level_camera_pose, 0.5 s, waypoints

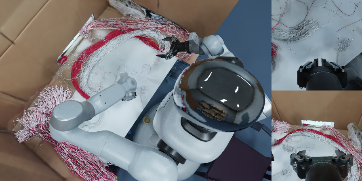R 121 999 513, -79 56 26, 33 2 94, 101. L -54 1182 253, 0 100 -1, 97 0 24, 12. Camera 1230, -1 97 25, 100 1 0
R530750378421556526533502594101 L487795313500600499597500524012

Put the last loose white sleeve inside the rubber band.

L504800337500600500594500534012
